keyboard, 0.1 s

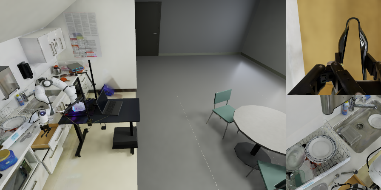R -1328 1579 1443, -20 98 2, 98 20 5, 46. Camera 1553, 0 56 83, 100 0 0

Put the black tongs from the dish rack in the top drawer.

> a1 f20 x40
